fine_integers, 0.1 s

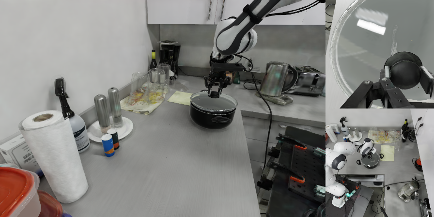R 535 -129 166, 0 1 -100, 78 62 0, 46. Camera 255 647 491, 56 -68 -47, -77 -64 1
53531,-12925,16583,-13618,-28241,-63,4560

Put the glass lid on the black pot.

53623,-13004,15083,-13622,-28252,-54,519
